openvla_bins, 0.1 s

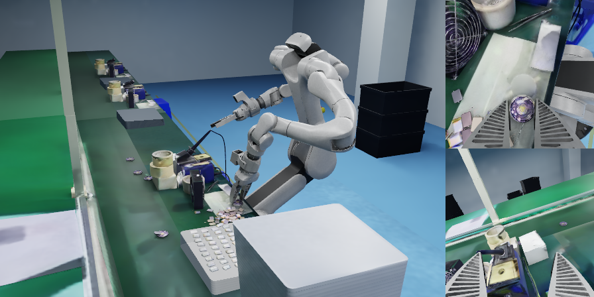R -38 -112 2155, -88 45 -16, -21 -5 98, 119. L 61 213 1867, -24 77 59, 77 -22 60, 45. Camera 865, 0 -94 -34

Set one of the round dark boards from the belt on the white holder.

128 128 128 128 128 128 253 128 128 128 128 128 128 123
